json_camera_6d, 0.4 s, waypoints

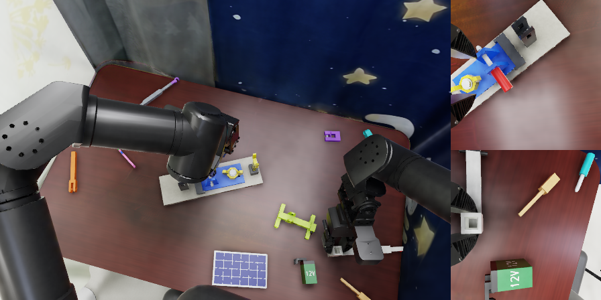R 281 248 900, 1 69 72, -100 4 -2, 24. L -24 31 906, 1 36 93, 43 -84 32, 45. Camera 969, 0 -36 -93
{"right": {"position": [0.281, 0.248, 0.900], "rotation": [0.043, 0.724, -0.689, -0.999, 0.039, -0.021], "gripper": 0.024}, "left": {"position": [-0.024, 0.031, 0.906], "rotation": [-0.901, -0.400, 0.165, 0.433, -0.843, 0.320], "gripper": 0.045}}

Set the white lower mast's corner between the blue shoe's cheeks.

{"right": {"position": [0.267, 0.223, 0.875], "rotation": [-0.087, 0.718, -0.691, -0.995, -0.096, 0.025], "gripper": 0.000}, "left": {"position": [-0.024, 0.032, 0.906], "rotation": [-0.901, -0.401, 0.164, 0.433, -0.843, 0.319], "gripper": 0.045}}
